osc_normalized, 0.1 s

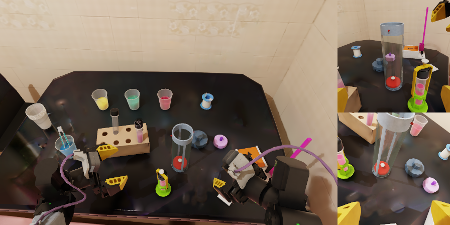R 209 -176 219, 67 53 -52, 72 -65 26, 68. L 224 139 192, 47 -88 -2, -88 -47 0, 93. Camera -61 -31 788, 64 4 -77, 7 -100 0

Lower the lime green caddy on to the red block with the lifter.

[-0.001, -0.066, 0.009, 0.040, -0.033, -0.102, -0.45, 0.000, 0.000, 0.000, 0.000, 0.000, 0.000, -1.00]
